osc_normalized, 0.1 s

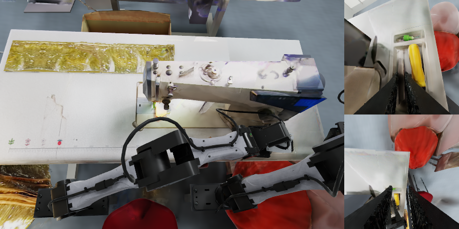R 139 -574 84, 0 0 -100, -100 0 0, 36. L 182 -402 1, 24 -64 -73, -95 0 -31, 16. Camera -2 -2 723, 36 -9 -93, -4 -100 9

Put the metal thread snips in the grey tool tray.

[0.000, 0.000, 0.000, 0.000, 0.000, 0.000, 0.21, 0.001, -0.003, 0.113, -0.025, -0.006, 0.000, 0.67]
